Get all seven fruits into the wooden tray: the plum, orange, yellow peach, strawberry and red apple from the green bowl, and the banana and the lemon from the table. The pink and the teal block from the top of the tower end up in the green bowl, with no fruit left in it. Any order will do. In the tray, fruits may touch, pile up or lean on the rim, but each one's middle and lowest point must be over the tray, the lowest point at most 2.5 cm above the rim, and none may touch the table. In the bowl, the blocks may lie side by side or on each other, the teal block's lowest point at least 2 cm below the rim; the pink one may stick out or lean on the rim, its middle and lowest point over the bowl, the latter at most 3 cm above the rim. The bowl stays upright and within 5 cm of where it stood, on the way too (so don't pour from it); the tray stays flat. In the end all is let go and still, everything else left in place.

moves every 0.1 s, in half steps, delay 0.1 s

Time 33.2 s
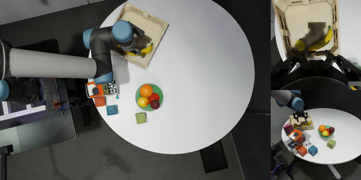C585 R494722318506599509582500443070

R632444288493536507500
R643422212491546508500
R605440274493534507500
R602424219492542510500
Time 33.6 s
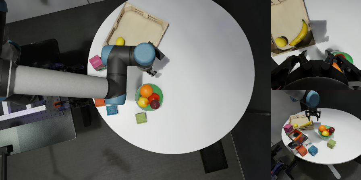C585 R512714290504600504571500430070

R572442285494532506500
R560436264494534509500
R543446297494528506500
R529460350496520505500
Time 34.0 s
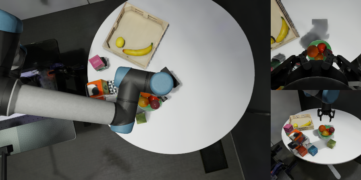C585 R522706261502600501560500420070

R518476401498514504500
R509488446499508503500
R505496472
R504500485
